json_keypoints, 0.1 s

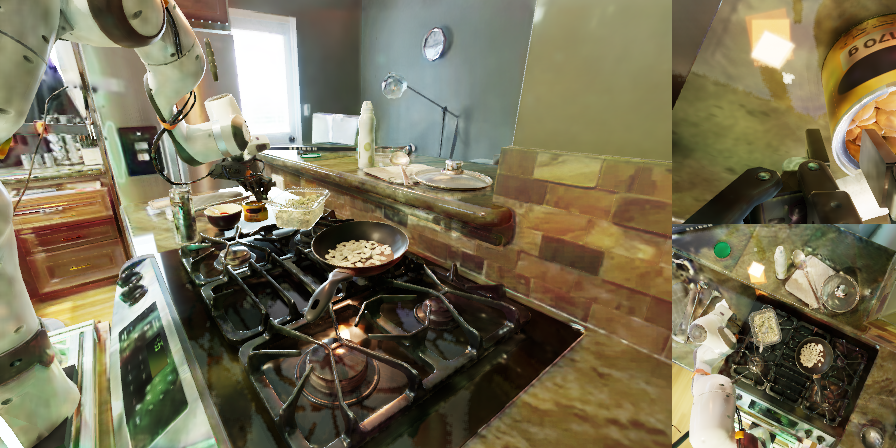R 558 480 76, 36 21 -91, -50 87 0, 24. Camera 197 -540 373, 50 79 -35, 84 -54 -1
{"arm": {"points": [514.4, 454.0, 184.5, 568.8, 460.7, 75.5, 546.9, 498.5, 75.7]}}

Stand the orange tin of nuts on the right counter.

{"arm": {"points": [520.8, 455.5, 170.3, 575.5, 462.9, 61.5, 552.7, 500.2, 61.4]}}
